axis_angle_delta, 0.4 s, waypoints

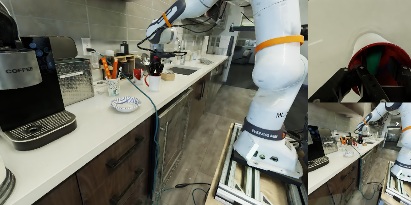R 614 -202 91, 0 0 -100, 31 95 0, 40. Camera 86 637 351, 48 -77 -41, -84 -55 5

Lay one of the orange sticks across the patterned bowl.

position: 0.7 0.8 6.4; rotation: -0.42 -0.91 0.02 2.4; gripper: 4.0
